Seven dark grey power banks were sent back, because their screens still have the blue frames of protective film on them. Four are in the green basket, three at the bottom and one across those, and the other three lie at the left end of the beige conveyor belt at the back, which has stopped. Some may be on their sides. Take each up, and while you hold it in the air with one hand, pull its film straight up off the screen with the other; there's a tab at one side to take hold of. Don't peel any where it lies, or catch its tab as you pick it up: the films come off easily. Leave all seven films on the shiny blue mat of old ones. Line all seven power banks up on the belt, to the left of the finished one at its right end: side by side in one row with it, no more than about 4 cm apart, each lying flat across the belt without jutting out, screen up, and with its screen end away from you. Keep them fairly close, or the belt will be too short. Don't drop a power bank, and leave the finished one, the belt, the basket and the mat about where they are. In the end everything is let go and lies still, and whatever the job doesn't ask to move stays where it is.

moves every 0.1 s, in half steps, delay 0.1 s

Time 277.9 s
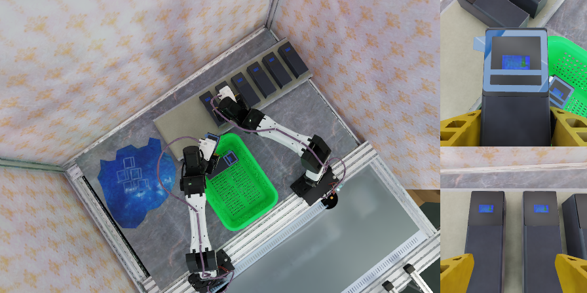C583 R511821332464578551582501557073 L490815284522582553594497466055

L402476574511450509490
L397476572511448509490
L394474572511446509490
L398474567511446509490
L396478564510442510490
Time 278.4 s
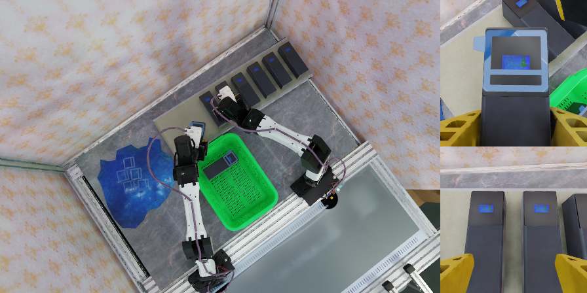C583 R511821332464578551582501557073 L478815297510580559599496487055

L392484559508438512490
L406484547506448513490
L418494539503446512490
L427504528501444512490
L441514523499442513490
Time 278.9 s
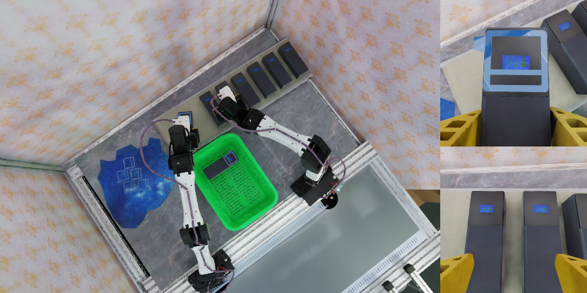C583 R511821332464578551582501557073 L469818305500580560600495507055

L450524519497440514490
L459532514496440515490
L470530513497444517490
L475512510500454517490
L471502507502460518490
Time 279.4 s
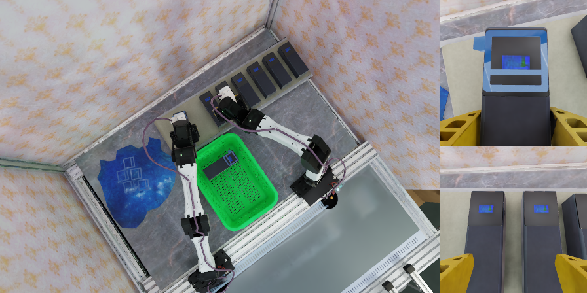C583 R511821332464578551582501557073 L468831308489585551595494530055

L463492506506462520490
L456486506506462523490
L450488505507462524490
L451492507505464525490
L454494507505468525490
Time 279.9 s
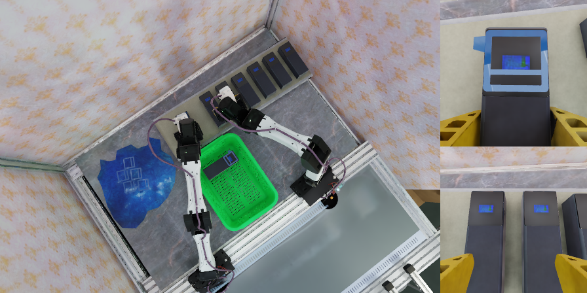C583 R511821332464578551582501557073 L469835308487586549592493538055

L457494508505470525490
L460494508505470525490
L458490509505470525490
L457488508505472525490
L456488506505476525490
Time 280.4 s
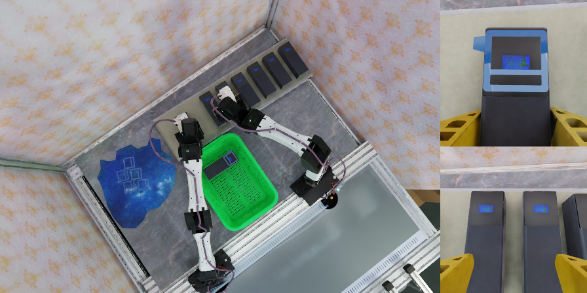C583 R511821332464578551582501557073 L470837309484587547590493542055

L453486503504476527490
L453486503504478527490
L455488501502478525490
L453488503502478525490
L455488501502478525490
L456486499502480525490
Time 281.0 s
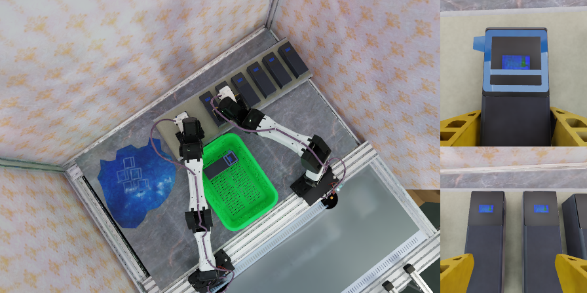C583 R511821332464578551582501557073 L470837310483586548589493544055

L455486494501482523490
L458486495502484521490
L463486496501488519490
L472488497501492516490
L479488497501494512490
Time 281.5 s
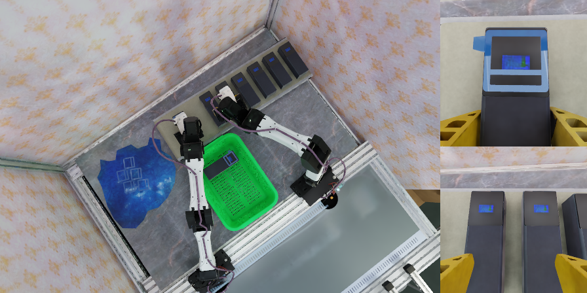C583 R511821332464578551582501557073 L467837309475585547587499549055

L484490498501496509490
L492492498
L494494499
L497496499
L499496498
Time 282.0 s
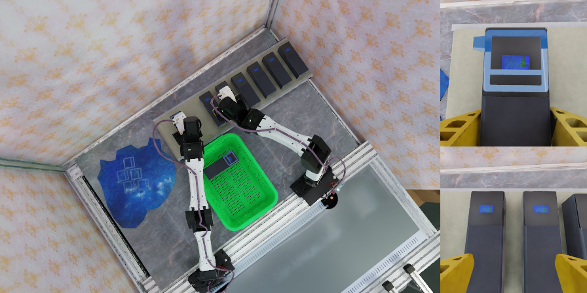C583 R511821332464578551582501557073 L465836310470583546586502551055

L502496499
L502504499
L502510499
L500518500499498498490
L499524496
L501524494
L501528494
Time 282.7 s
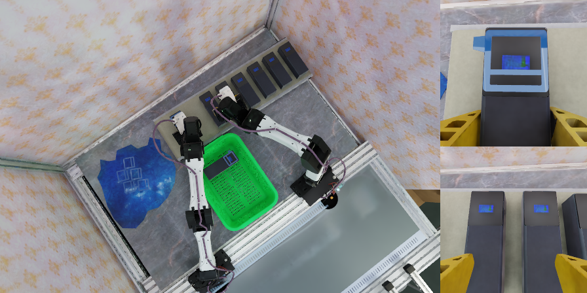C583 R511821332464578551582501557073 L464837310470583547586502551055

L503522493
L502520492
L502518492496498498516
L502518492496498498516
L504518492496498498515
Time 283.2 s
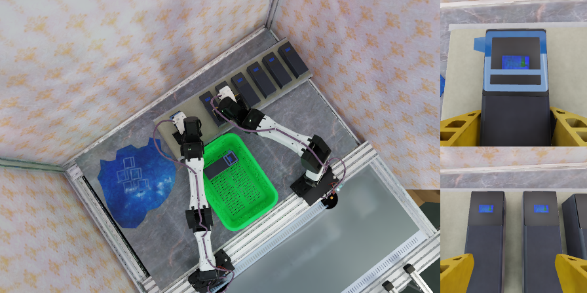C583 R511821332464578551582501557073 L464836312468580550585501552062

L512550468478502493500
L516590453465502488500
L517608450461504488500
L522588444461504488500
L528564438462504490500
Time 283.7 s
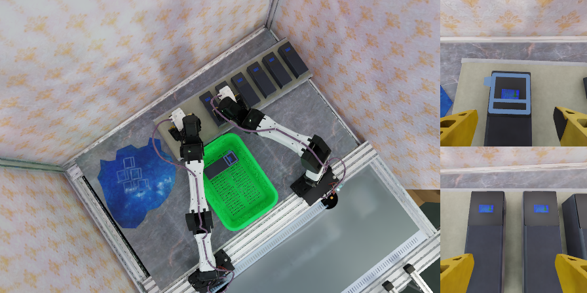C583 R511821332464578551582501557073 L462828316465574558584498553070

L529520432467502491500
L530484431471502493500
L537454429477504494500
L527424426485504488500
L514400425496504483500
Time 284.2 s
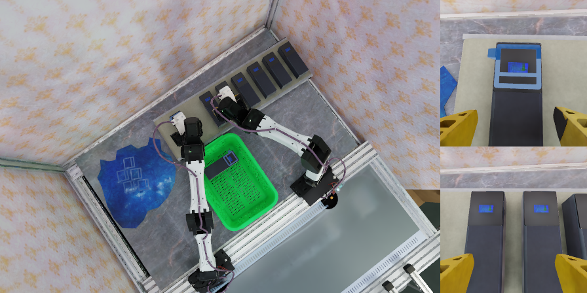C583 R511821332464578551582501557073 L465830309468581550584501554070

L500398422500504478500
L480426417501504470500
L455456417501504463500
L454490429498504465500
L458488446506506459500
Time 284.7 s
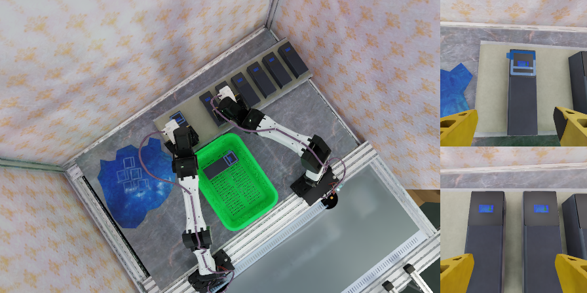C583 R511821332464578551582501557073 L459811297478580556583485554070

L471480457515510454500
L480474463521512449500
L480466467526512446500
L484466477529512446500
L493472483529512444500
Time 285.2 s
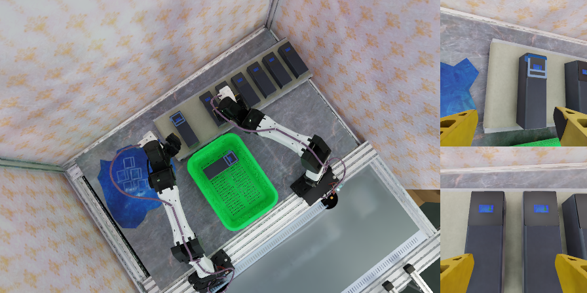C583 R511821332464578551582501557073 L447809291498574567575457550070

L501476487529514444494
L502476489529514444494
R482502488 L500472490531514445489
R465504478 L502470492532512444493
R444506463 L504472492530512448491
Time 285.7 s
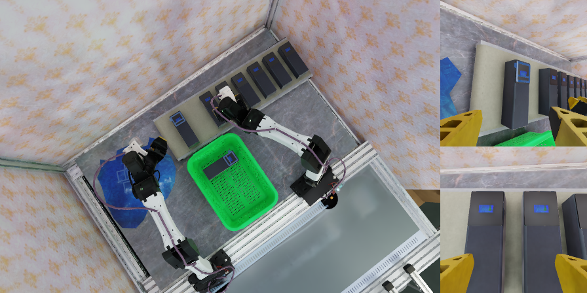C583 R510822333464578551582501557073 L442808291517560578560431540059

R429508449 L507474493526512453494
R425508440 L508470494524514457500
R431510441 L508474494524512460500
R437512446498506497500 L504484492521512459500
R438514448499506496500 L502494492518512459500
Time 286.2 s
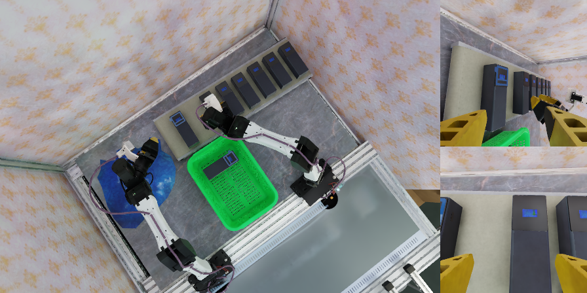C583 R495822324461577551581502559073 L439804291530541586542413526052

R460514459498506494500 L504494492514512467500
R461516457498506494500 L501498494513510469500
R456516453498506494500 L501510494511510466500
R444514449498506494500 L498518494511510463500
R456518453500506493500 L496520493507510468500
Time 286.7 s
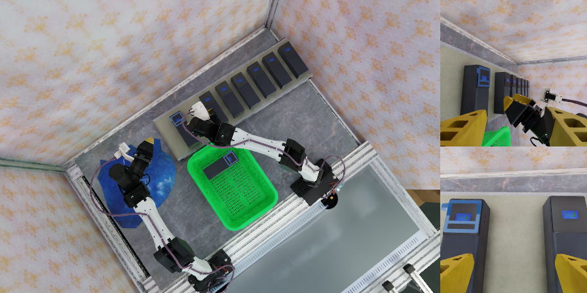C583 R482823317460576551581503558073 L438800291536524590528405514052

R468524456499506491500 L494524495506510469500
R481528465499506491500 L493530497504510471500
R480526470499506491500 L495540496501510470500
R483526471499504491500 L495546496498510472500
R485524471499504491500 L495546496496508476500
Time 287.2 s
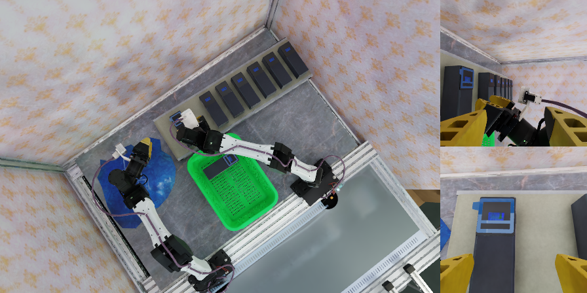C583 R473825310461577551582504558073 L437797292540510591516401504052

R492522474502504492500 L495544496495508479500
R500518478502504492500 L495544496493506483500
R501518480502504492500 L495548496493506483500
R498518482500502493500 L494552495490506482500
R495520482500502493500 L492556496490506482500
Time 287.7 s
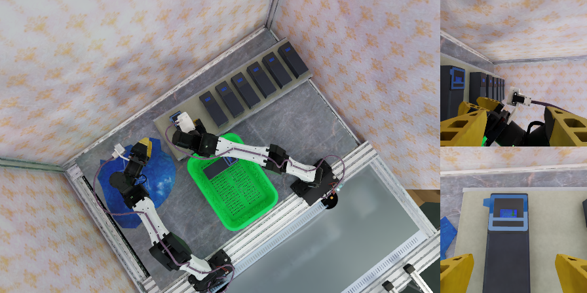C583 R470827308461577551582503557073 L436795292541504591511401499052

R495524479500502493500 L492558496490506482500
R498524479500502493500 L492558496489506483500
R502520482502502492500 L493558497488506486500
R504516485502502492500 L495556496487504487500
R507512488500502493500 L495556496488504489500
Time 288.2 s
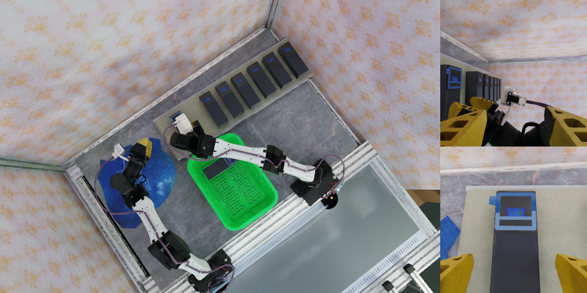C583 R468828306462577551582503557073 L436796292542501591507400497052

R507512488500502493500 L495550496488504489500
R508514487500502493500 L496536498490502492500
R505512489501502494500 L500518500494502495500
R504510492 L502504499
R502506496 L503502501
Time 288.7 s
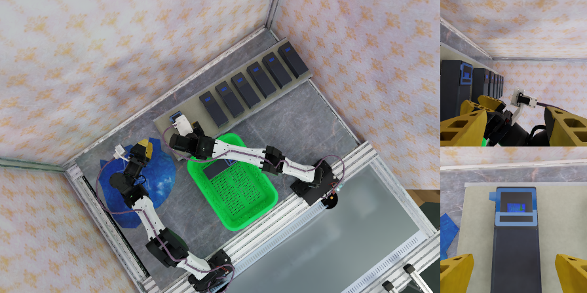C583 R468829305464578551582501557073 L435802291544503590503400502052

R503504501
hold
hold
hold
hold
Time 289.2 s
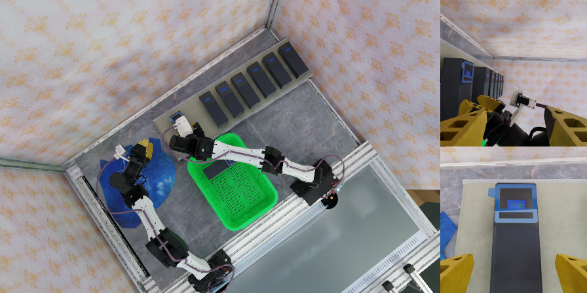C583 R468830305465578552583500556073 L435803291544504590502400503052

hold
R498508508
R494516516
R494526516
R491536516 L500496500
R492534510
R492532510
R493528512
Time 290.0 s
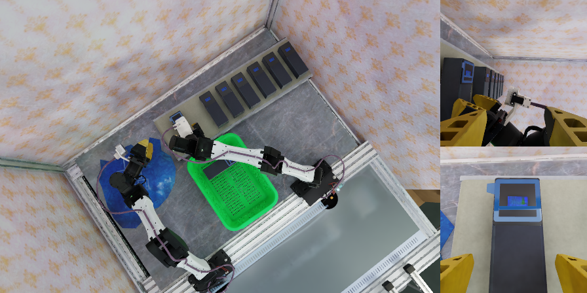C583 R468833305465578552583500556073 L435803291544504590502400503052

R492526513
R493524512
R495524513
R495528513
R495524513
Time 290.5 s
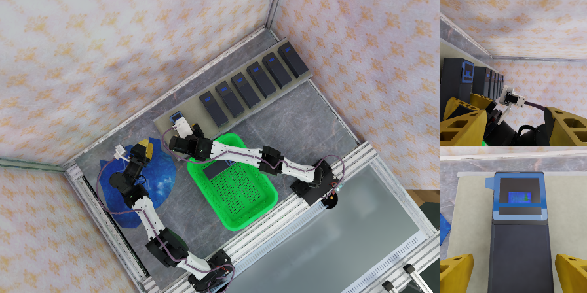C583 R467836305465578552583500556073 L435803291544504590502400503052

R495518513
R497514514
R499512513
R499514513
R499512513
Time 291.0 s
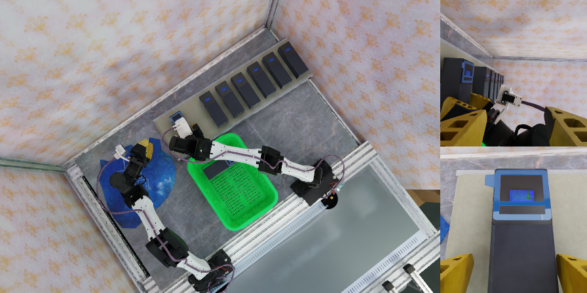C583 R467837305464578552583501556073 L435803291544504590502400503052

R500510510
R499508506
R499506498
R497504495
R498502494
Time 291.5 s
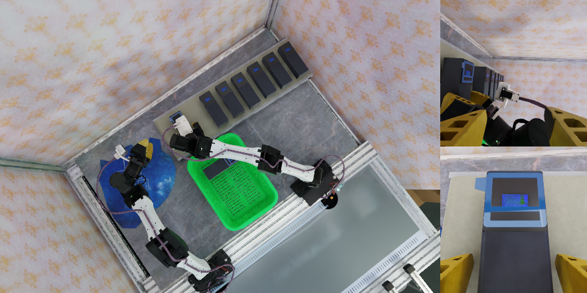C583 R467838307465577552583500556073 L435803291544504590502400503052

R499500496
R499500496
hold
hold
hold
R500498500500500500460
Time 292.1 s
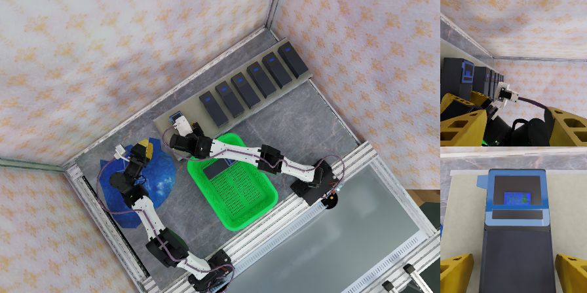C583 R467839307464578552583501556073 L435803291544504590502400503052

R500498500500500500460
R499500498500500500460
R498498497498500501460
R497498499498500501460
R497498499498500501460
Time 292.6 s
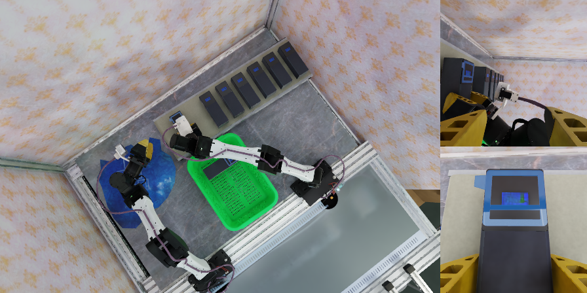C583 R467839307465578552583500556055 L435803291544504590502400503052

R496486501498498501490
R496474501498496501490
R494458502498492501490
R492444503498488501490
R491428504499486503490
R489416505501484504490
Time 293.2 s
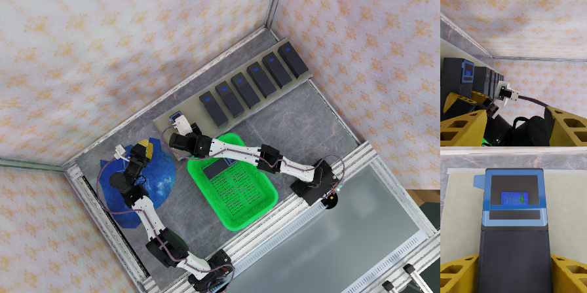C583 R468838307466579550582499557055 L435803291544504590502400503052

R486412505503486508490
R486408505505488511490
R486412505506492513490
R487414506509494513490
R486414505508496516490
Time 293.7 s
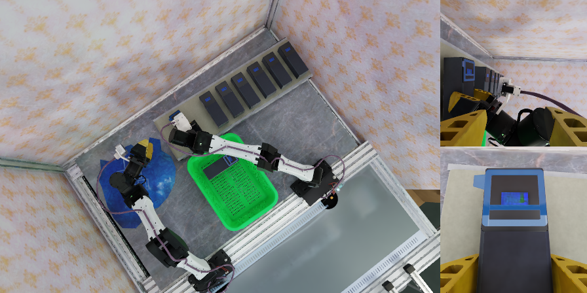C583 R468837309467583546579498561055 L435803291544504590502400503052

R486414505510496518490
R486414505510496518490
R486414505510496518490
R486416505508498516490
R486418505507498517490
R486420505508500519490
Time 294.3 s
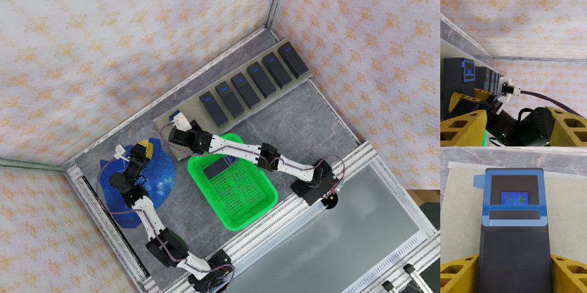C583 R469837308468584544577496564055 L435803291544504590502400503052

R481428511510504522490
R478428515511506524490
R478430515511506524490
R483420511510500522490 L508500509
R490410510509494520490 L518500516500504500500
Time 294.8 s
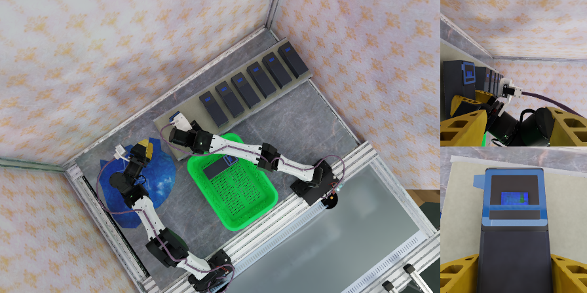C583 R469836308468584543576496565055 L435803291544504590502400503052

R502398506510484518490 L525500522500506500500
R511396502506476513490 L529498529500508500500
R517406500503470508490 L532504534500508500500
R518420498499466506490 L531514535496508498500
R522440497497466502490 L527526532494508495500
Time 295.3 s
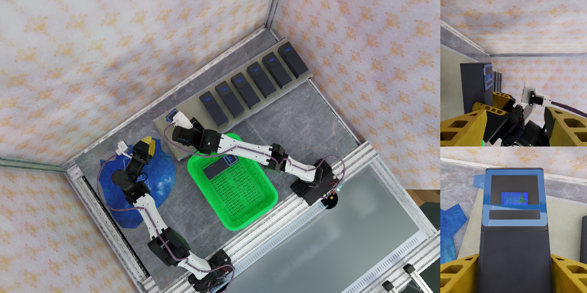C583 R469818306456579542568498574055 L439798294547502588505400499052

R527454501495468496490 L521534531491506494500
R521472503495474496490 L521540531490506492500
R513482501493478497490 L521540531490506492500
R501486497494484502490 L521538531490506492500
R494482495493488507490 L521540531488506493500
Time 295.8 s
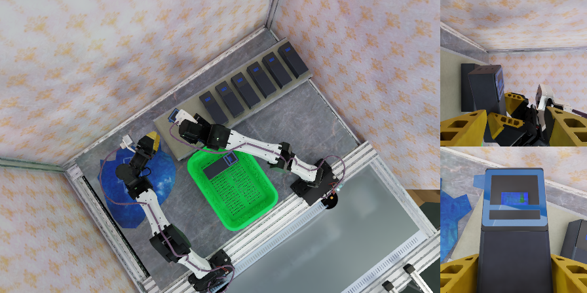C583 R475811307454582535556495583055 L444798298551501586506400497052

R488476496493492512490 L520538530487504492500
R484474498495494513490 L519540528487504492500
R486474500496496515490 L513542523488504493500
R486474500496496515490 L510544522488502493500
R487474502497498514490 L510542522487502492500
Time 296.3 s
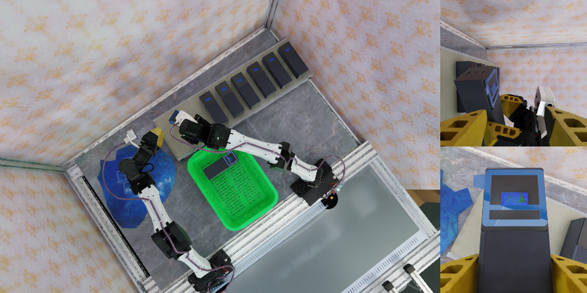C583 R475811306455583533553496585055 L448797302554501584506400497052

R488476503499498513490 L512540521488502493500
R487484506500500510490 L514540524488502493500
R489492505500500507490 L514540524488504493500
R491500501 L509542520488502493500
R494504499 L504544517488500493500
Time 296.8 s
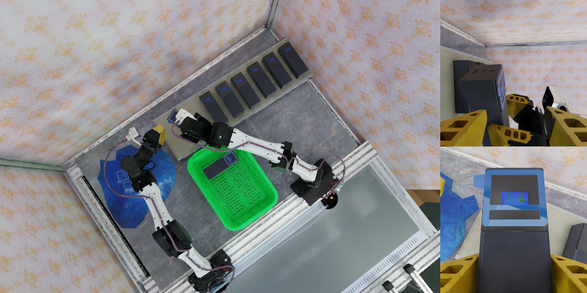C583 R474808307450581531553500585055 L450797304556501583506400497052

R496506498 L502544511488500493500
R496506498 L501544512488500493500
R499508498 L501542512488500493500
R499508498 L501544512488500493500
R499508498 L502538511488500493500
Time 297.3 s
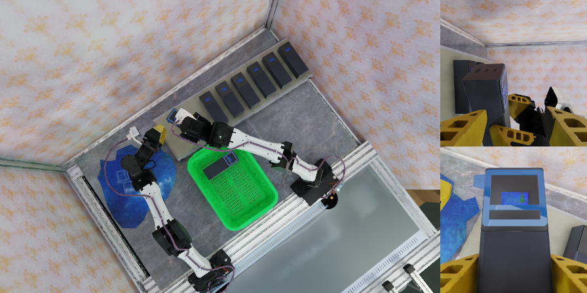C583 R474807307449580532553500585055 L450799305556501583505400498052

R499508498 L502524506492500496500
R499508498 L502506503
R500508500 L500494500
R500506500 L500492500
R500506500 L500494500
